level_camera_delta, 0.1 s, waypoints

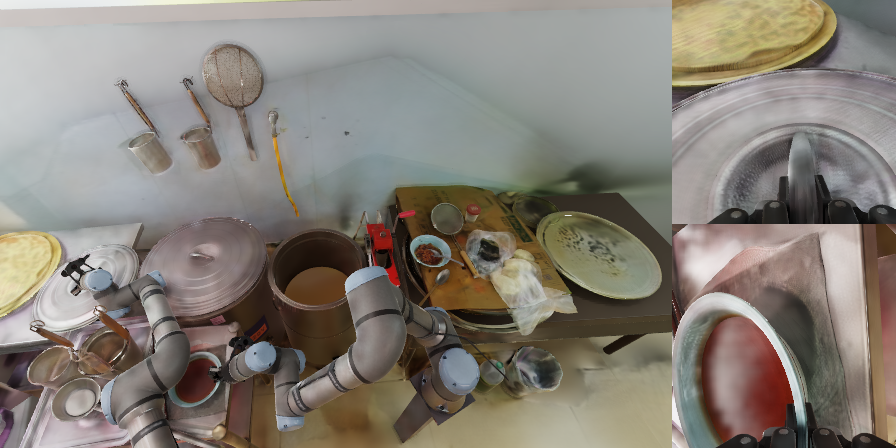R -403 1146 324, -63 78 1, 77 63 -1, 8. L -1059 1133 703, -72 60 35, 44 0 90, 20. Camera 1198, 0 74 67, 100 0 0

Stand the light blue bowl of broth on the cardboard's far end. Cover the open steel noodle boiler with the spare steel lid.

R529423538500500500492 L516457500500500500480
